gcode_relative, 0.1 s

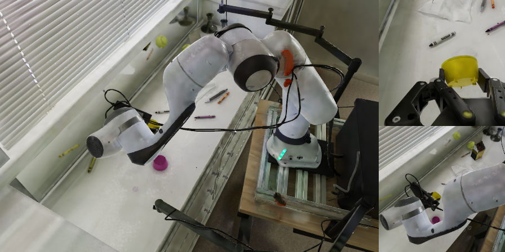R 531 135 73, -16 -77 -62, -98 21 0, 54. Camera 196 800 1004, 16 -60 -78, -96 -27 1

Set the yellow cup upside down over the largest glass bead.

G91 G1 X-1.1 Y19.5 Z0.2 A7.1 B-0.7 C1.1 S14.6
